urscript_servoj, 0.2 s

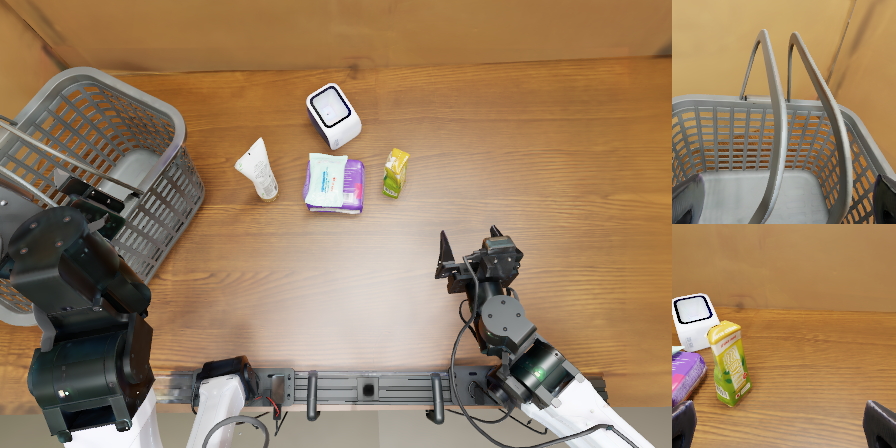R joints 40 25 11 -2 35 10, 247 -169 197, 98 9 -17, 9 -100 0, 85. L joints 10 52 86 -52 -39 -22, 209 391 460, 63 74 -25, 78 -61 16, 80. Camera 28 35 899, 33 3 -94, -1 -100 -4
servoj([0.7060, 0.4277, 0.1941, -0.0399, 0.6024, 0.1731]) # right
rq_move(41) # right
servoj([0.1784, 0.9158, 1.4955, -0.9086, -0.6751, -0.3879]) # left
rq_move(52) # left

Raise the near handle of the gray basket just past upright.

halt
